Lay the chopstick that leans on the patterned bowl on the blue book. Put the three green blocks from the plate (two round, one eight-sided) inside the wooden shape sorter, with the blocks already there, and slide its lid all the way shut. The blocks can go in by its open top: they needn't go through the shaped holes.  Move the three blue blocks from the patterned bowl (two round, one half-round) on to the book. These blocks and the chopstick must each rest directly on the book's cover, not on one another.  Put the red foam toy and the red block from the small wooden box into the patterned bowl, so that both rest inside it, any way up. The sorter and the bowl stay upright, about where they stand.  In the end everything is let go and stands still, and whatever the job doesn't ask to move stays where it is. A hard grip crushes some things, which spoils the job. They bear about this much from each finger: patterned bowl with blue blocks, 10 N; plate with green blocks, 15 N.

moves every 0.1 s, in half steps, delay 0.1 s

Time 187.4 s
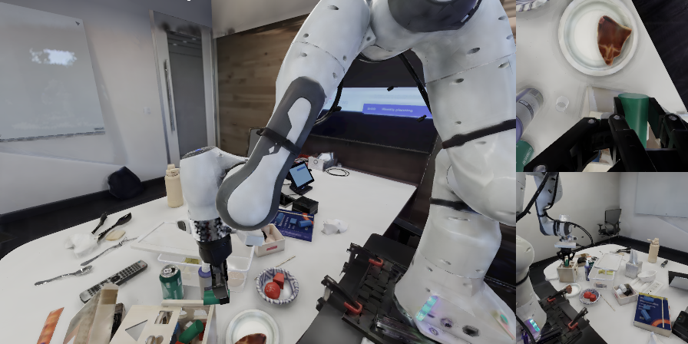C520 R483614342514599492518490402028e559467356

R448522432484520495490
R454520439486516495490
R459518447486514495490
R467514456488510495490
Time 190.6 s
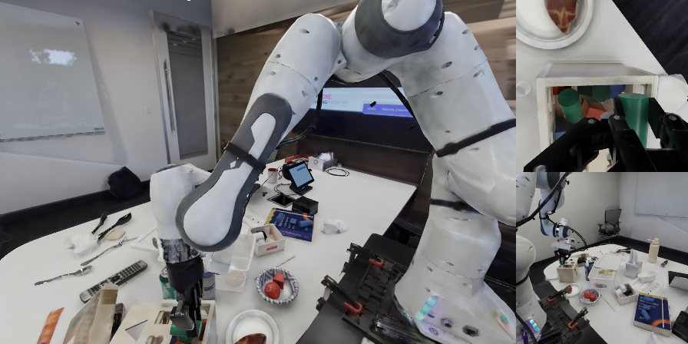C520 R471620328513597480501480402028e548477357

R484518495480502505490
R484532493472502504490
R486556493476502502490
R485574491482502503490
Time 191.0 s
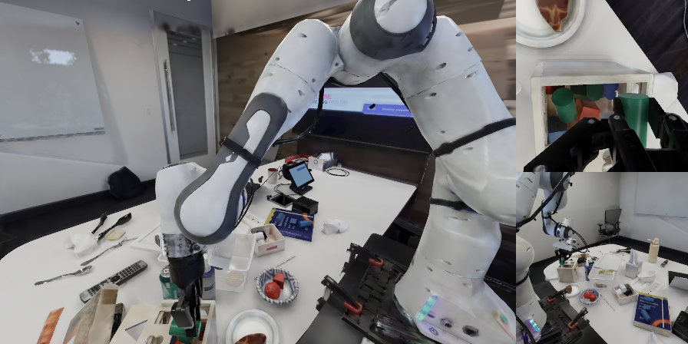C520 R471621328512595470502470405028e548479361

R481582489490502503490
R479578485494502506490
R479566485496502506490
R481556491
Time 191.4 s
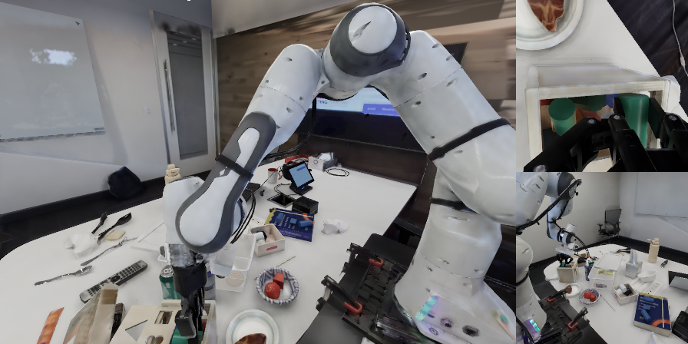C520 R471630327513593466501465406028e544485365

R484548495
R486542497502502504490
R486536499
R490534501504500502490
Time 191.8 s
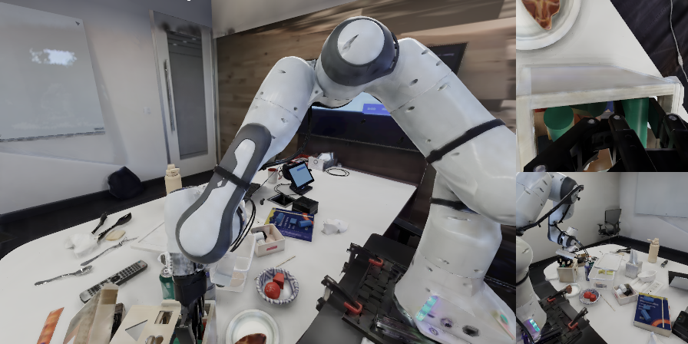C520 R471634326513593464501464407028e542488366

R492534503
R494536504
R496538506506500500490
R494534506506500502490
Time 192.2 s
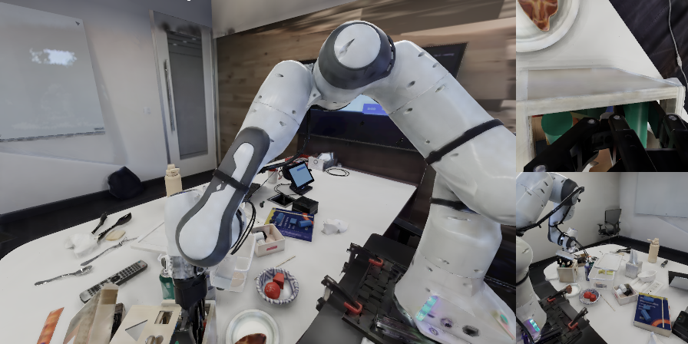C520 R471635325513592464500463407028e541489366

R491530507506500502490
R489526507506500502490
R489524507506500502490
R489522507506500502490
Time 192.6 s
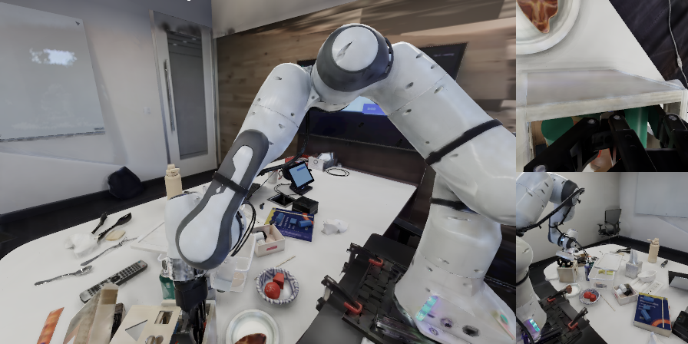C520 R471636325514592464500463407028e541490366

R491522507506500502490
R492520505506500502490
R494516504
R496510502
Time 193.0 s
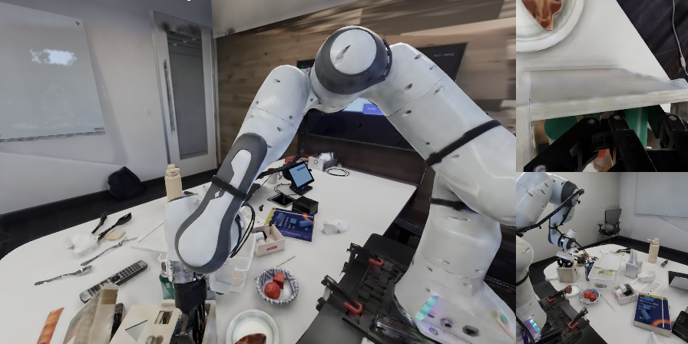C520 R471638326513593465501465406028e540491365

R498504502
hold
R500496502
R502496502
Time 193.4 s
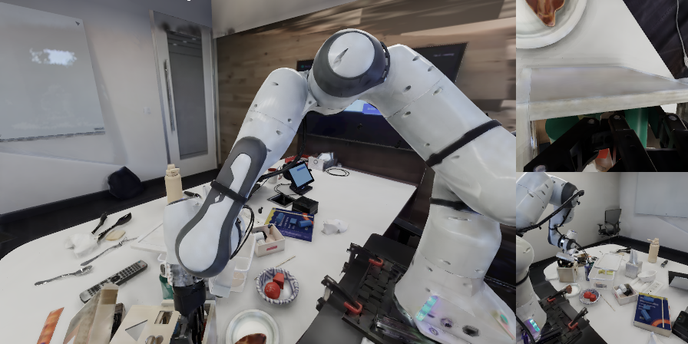C520 R470640326513593466501466406028e539492365

R502496500
R502496500
R502496500
R502496500
R502496500
R502496500
R502496500500500500514
